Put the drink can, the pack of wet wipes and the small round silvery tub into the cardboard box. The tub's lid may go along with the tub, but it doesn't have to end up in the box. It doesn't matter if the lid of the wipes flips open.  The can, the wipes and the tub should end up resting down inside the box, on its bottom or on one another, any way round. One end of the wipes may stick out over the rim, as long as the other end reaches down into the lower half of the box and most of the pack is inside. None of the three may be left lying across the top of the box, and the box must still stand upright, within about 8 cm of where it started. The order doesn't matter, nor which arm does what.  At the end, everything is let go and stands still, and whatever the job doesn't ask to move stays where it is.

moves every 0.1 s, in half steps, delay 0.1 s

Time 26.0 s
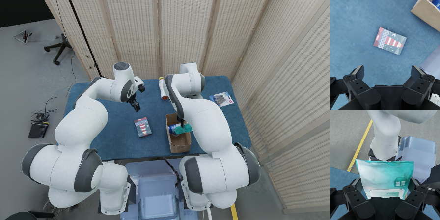C557 R538714364509583444404492473079e544631287 L456723402501600500566500425085e430629288

R463496481493520487490
R485496493496510494490
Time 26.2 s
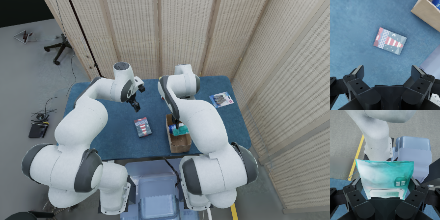C557 R532714361509581442402498482079e543631287 L456723402501600500566500425085e430629288

R496494500
R502492502
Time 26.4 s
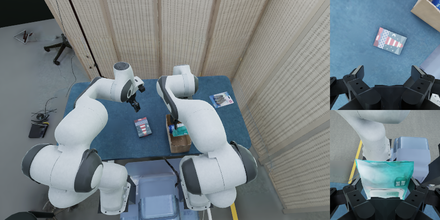C557 R531715360509580441401499485079e542631287 L456723402501600500566500425085e430629288

R502492500
R500494500
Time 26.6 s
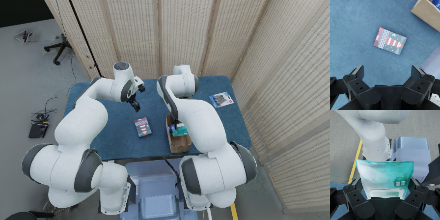C557 R531714361508580441401499485079e542631287 L456723402501600500566500425085e430629288

R500496500
hold
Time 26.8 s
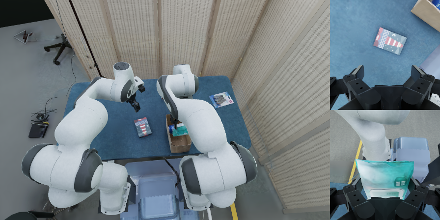C557 R531714360508580441401499485079e542631287 L456723402501600500566500425085e430629288

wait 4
R498520500
R498540498
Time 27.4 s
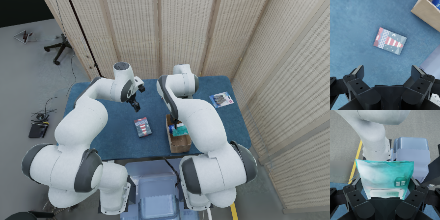C557 R531714361509580440401499485079e542631287 L456723402501600500566500425085e430629288

R498568502
R498578504
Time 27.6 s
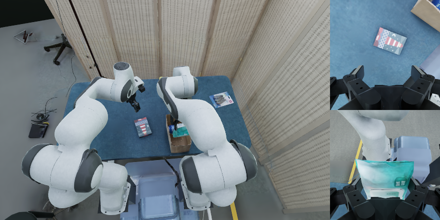C557 R531719360509580440401500485079e543631289 L456723402501600500566500425085e430629288

R495580508
R495578508
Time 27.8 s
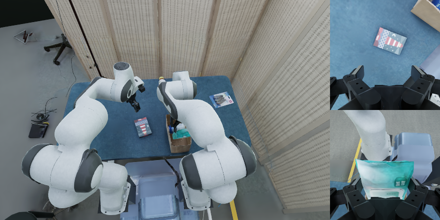C557 R531727361509580440401500485079e543630292 L456723402501600500566500425085e430629288

R497576508
R500576506
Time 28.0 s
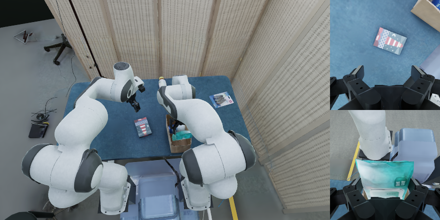C557 R531735362509580440401499485079e543630296 L456723402501600500566500425085e430629288

R500574506
R500572506
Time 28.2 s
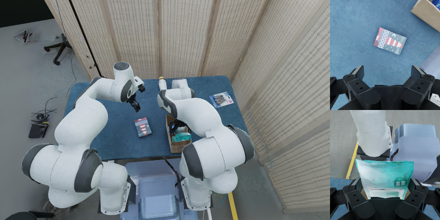C557 R531743362508580440401499485079e544629301 L456723402501600500566500425085e430629288

R500560506
R500548504
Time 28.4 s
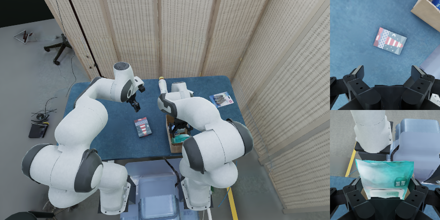C557 R530750363508580440401499485079e544629306 L456723402501600500566500425085e430629288

R500534504
R500528502
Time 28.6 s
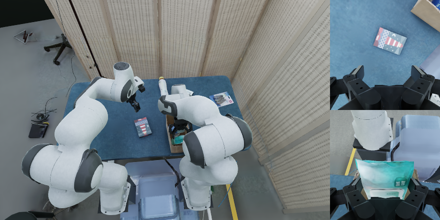C557 R530755363508580440401499485079e545629310 L456723402501600500566500425085e430629288

R502516500500500498514
R502506500500500498506
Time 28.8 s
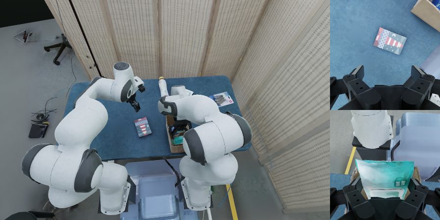C557 R530757364509580440401499485079e545629312 L456723402501600500566500425085e430629288

R502502500502500498506
hold
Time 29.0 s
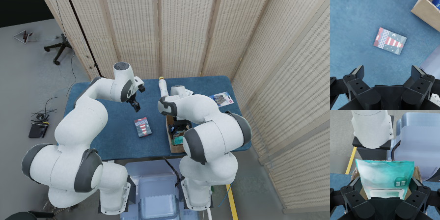C557 R530757364509580440401500485084e545629312 L456723402501600500566500425085e430629288

hold
hold
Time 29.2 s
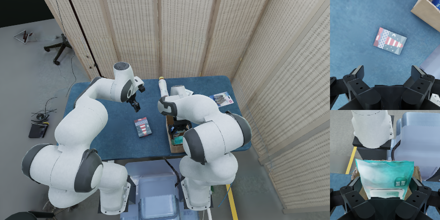C557 R530757364509580440401500485085e545629312 L456723402501600500566500425085e430629288

hold
R499494518
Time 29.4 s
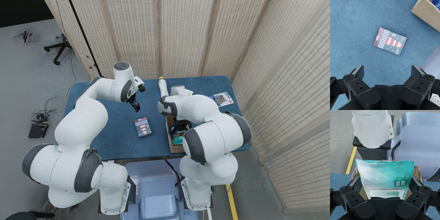C557 R530757364509580440401500485085e545629312 L456723402501600500566500425085e430629288

R495486538
R492452556
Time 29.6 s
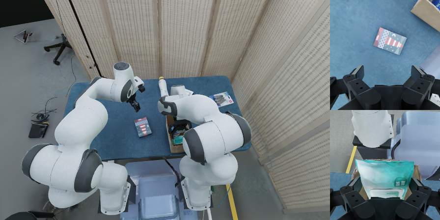C557 R530756366509580441401500485085e545629313 L456723402501600500566500425085e430629288

R492426556
R493400540
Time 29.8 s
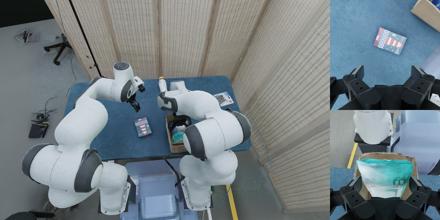C557 R529751372509580441401500485085e546629315 L456723402501600500566500425085e430629288

R496400524
R499426510
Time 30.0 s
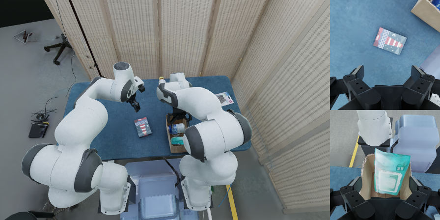C557 R529740376509580441401500485085e545629313 L456723402501600500566500425085e430629288

R497448508
R498480504
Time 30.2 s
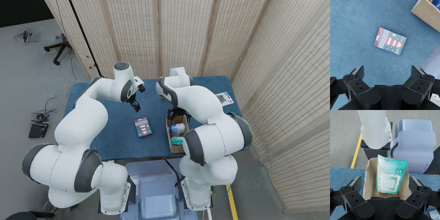C557 R529733377509580441401501485085e545629310 L456723402501600500566500425085e430629288

R498494500
hold
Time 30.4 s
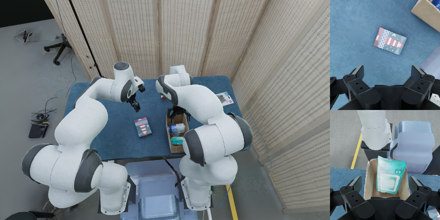C557 R528731378509580441401501485085e545629310 L456723402501600500566500425085e430629288

hold
hold
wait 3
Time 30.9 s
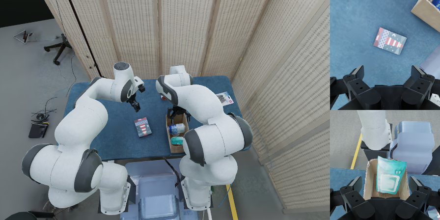C557 R528731377509580441401500485085e545629310 L456723402501600500566500425085e430629288

hold
hold
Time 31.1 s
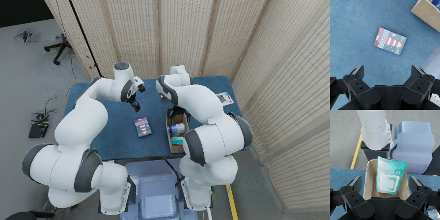C557 R528731377509580441401500485085e545629310 L456723402501600500566500425085e430629288

hold
hold
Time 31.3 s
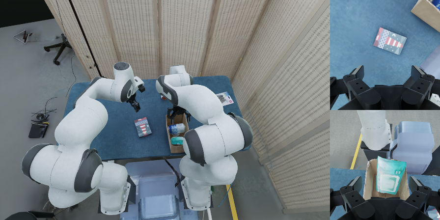C557 R528731377509580441401500485085e545629310 L456723402501600500566500425085e430629288

hold
hold
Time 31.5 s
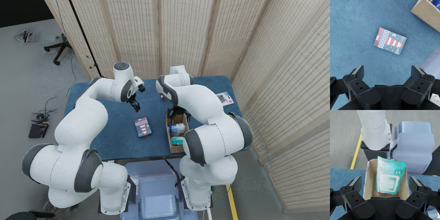C557 R528731377509580441401500485085e545629310 L456723402501600500566500425085e430629288

hold
hold
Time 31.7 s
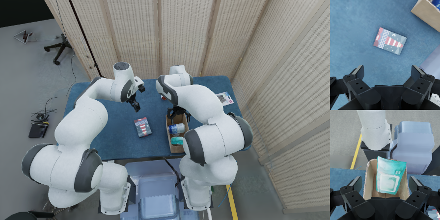C557 R528731377509580441401500485085e545629310 L456723402501600500566500425085e430629288

done
